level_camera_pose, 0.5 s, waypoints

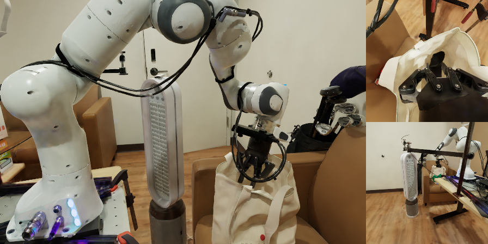R 200 452 751, -36 88 -30, -63 1 78, 44. Camera 507, -1 29 96, 100 3 0
R550613438464588470437501578044

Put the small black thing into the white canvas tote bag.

R553581440460587471437497578043
